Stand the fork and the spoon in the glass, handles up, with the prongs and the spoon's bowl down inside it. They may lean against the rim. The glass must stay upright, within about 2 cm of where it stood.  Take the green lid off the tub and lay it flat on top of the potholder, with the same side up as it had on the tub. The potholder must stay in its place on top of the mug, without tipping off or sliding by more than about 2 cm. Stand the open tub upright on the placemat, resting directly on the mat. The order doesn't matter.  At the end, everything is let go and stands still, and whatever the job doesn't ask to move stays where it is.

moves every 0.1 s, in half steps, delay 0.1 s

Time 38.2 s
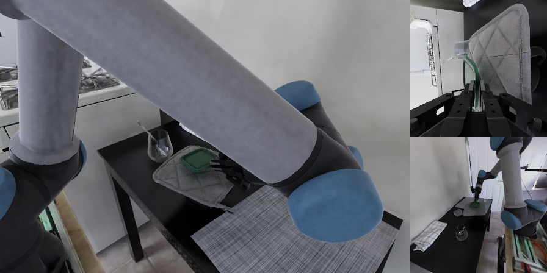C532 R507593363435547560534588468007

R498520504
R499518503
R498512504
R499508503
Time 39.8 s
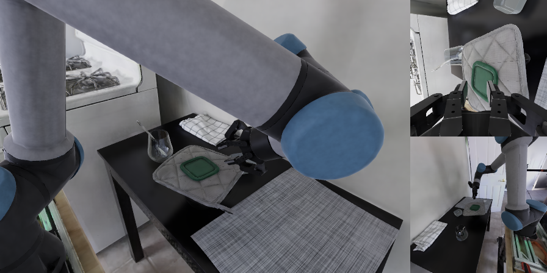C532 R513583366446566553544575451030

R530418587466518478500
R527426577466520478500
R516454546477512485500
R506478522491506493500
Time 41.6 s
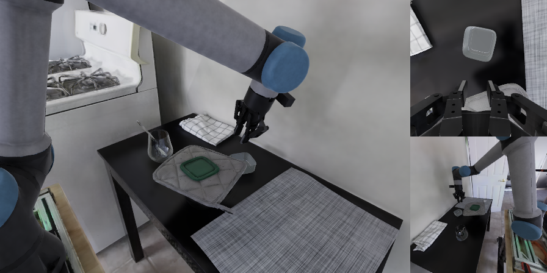C532 R528595397477597512542521412030

R517606592472522468500
R509588583479520468500
R504568565486516476500
R498544540491510485500
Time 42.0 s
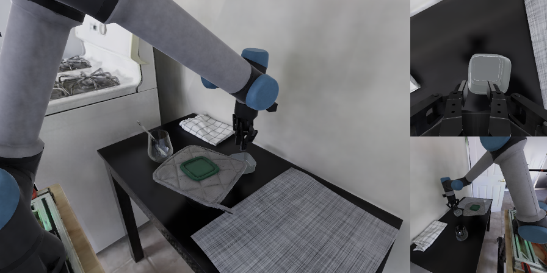C532 R531612413497600497531498405030

R497522518497506495500
R497510506
R497506502
R498506501
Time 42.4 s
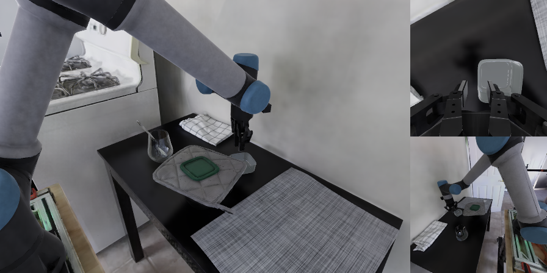C532 R531616417502600495528494404030

R498506501
R498506501
hold
hold
hold
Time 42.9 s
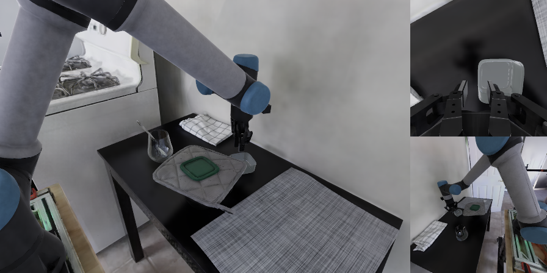C532 R531617417501600494527494404030

hold
R499508498
R500516496
R500516496
R500516496500498500500
R500518496
R500516496
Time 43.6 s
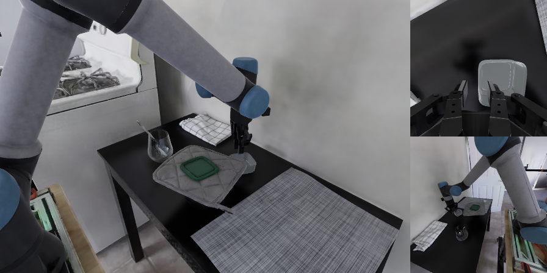C532 R531619417502600495528494404030

R500516493
R500516493
R500520493
R501518495
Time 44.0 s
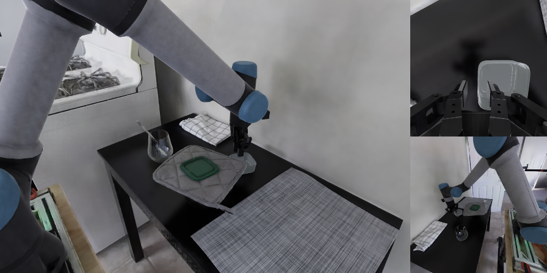C532 R531622416502600495528494404030

R501516495
R501516495
R500512496
R500508496
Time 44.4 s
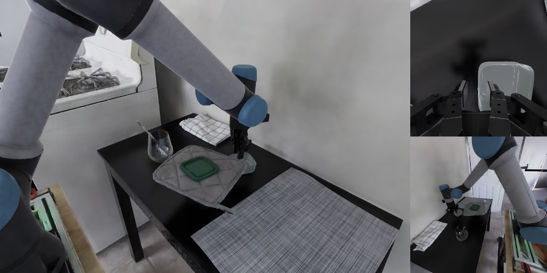C532 R531624416502600495528494404030

R500504496498500501470
R501504495498500501470
R500502496500500500472
R501500497500500500488
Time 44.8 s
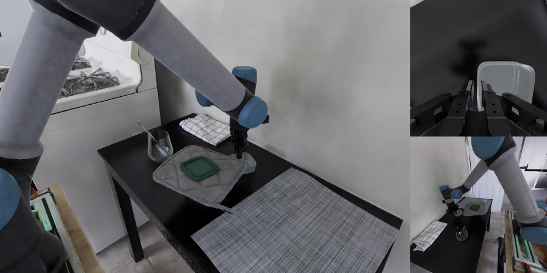C532 R531625416501600494528494404008

hold
hold
hold
hold
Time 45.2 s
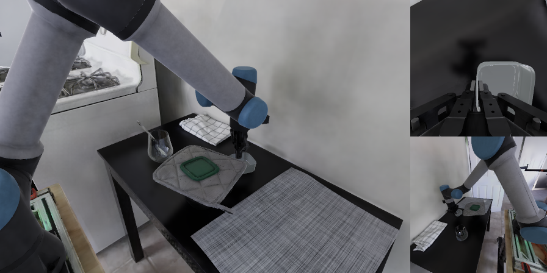C532 R531625416501600494528494404004

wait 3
R501492502
R501484502
R500484500
R500482500
R501478502
R501474502
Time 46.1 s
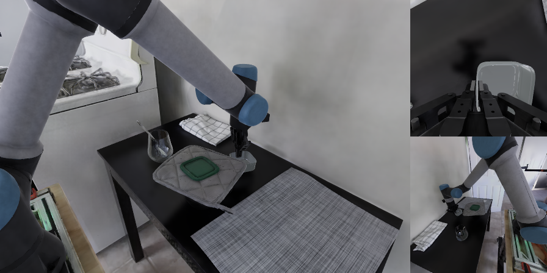C532 R530623415501600494528494404004

R501472502
R501472502
R503480501
R504488502
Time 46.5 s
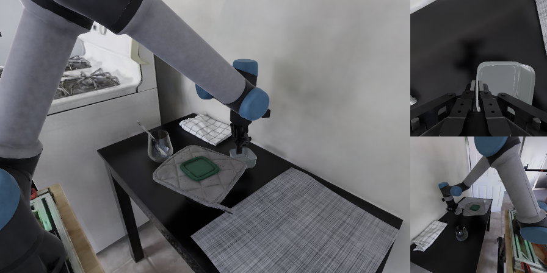C532 R530620415501600494528494404004

R503494501
R501494502
R501496502
R501496502
R501496502
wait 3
R522498482500502500497
R577500429500510500497
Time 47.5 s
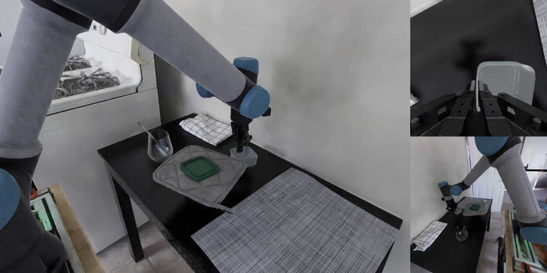C532 R531618415501600494528494404004

R640502359500520500497
R673506305500526500497
R658508300500526500497
R608508348500520500497
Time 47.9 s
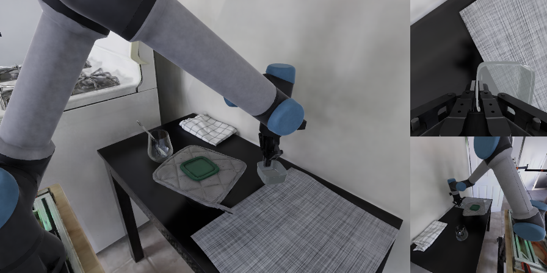C532 R554618391501600494517494402004

R548506423500510500497
R512506477
R499506498
R501506497
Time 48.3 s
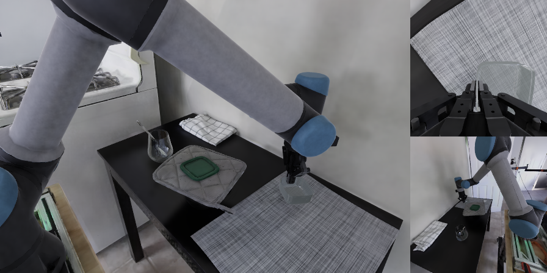C532 R564618377501600494510494401004

R499506498
R499506498
R500504500
hold
R500512500
R500522500
R500526500
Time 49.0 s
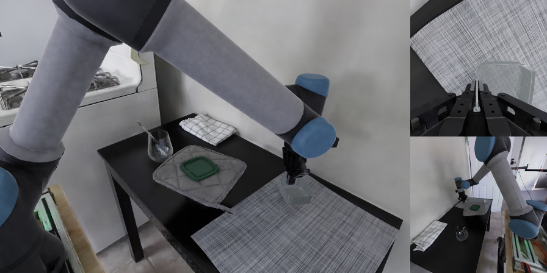C532 R564620376501600494510494401004

R499524498
R497518499
R497514499
R499510498
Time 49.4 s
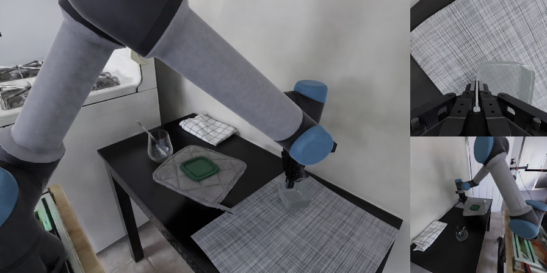C532 R564623376501600494510494401004

R499508498
R497506499498500501527
R498504501498500501527
R498502501500500500527
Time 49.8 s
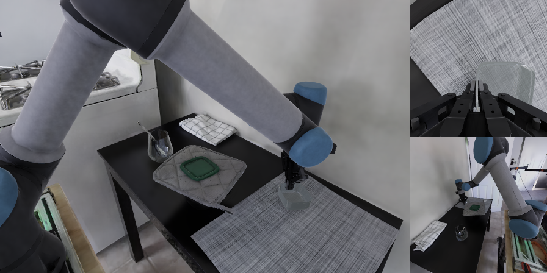C532 R564624376501600494510494401010

R500502500501500502513
hold
hold
hold
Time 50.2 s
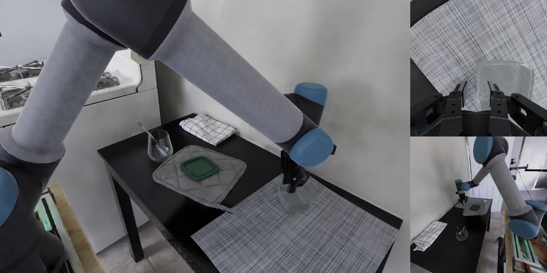C532 R564625376500600494511494401030

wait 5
R500488500
R500474500
R500448500
R501430502
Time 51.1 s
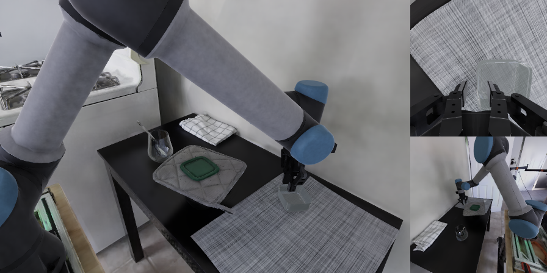C532 R564622376500600494511494401030

R503416501501500497540
R503414501501500497540
R503428501501500497540
R503442501500500500540
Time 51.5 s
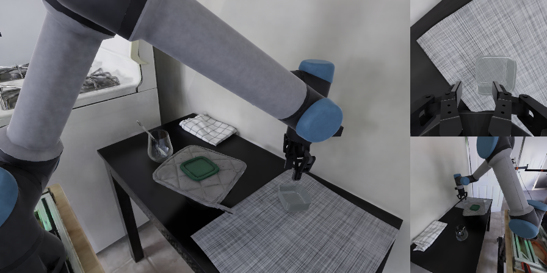C532 R564609376500600494511494401051

R503468501500500500528
R503482501500500500515
R501494502
R501494502
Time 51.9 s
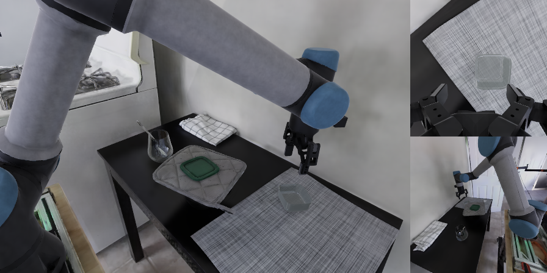C532 R564604376500600494511494401085

R501494502
R501494502
R501496502
hold
hold
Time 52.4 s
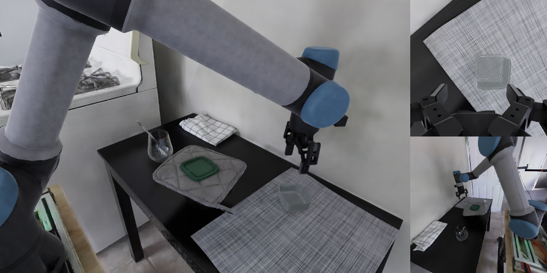C532 R564603376500600494511494401085

hold
hold
hold
hold
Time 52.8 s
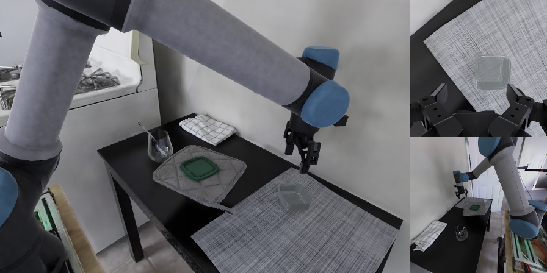C532 R564603376500600494510494401085

hold
hold
hold
hold
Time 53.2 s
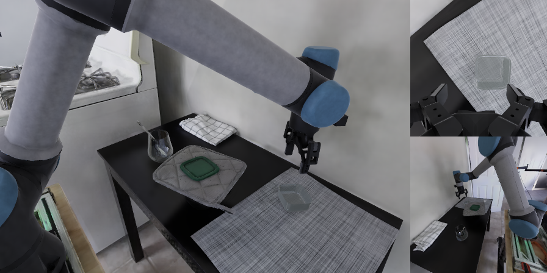C532 R564603376500600494510494401085

hold
hold
hold
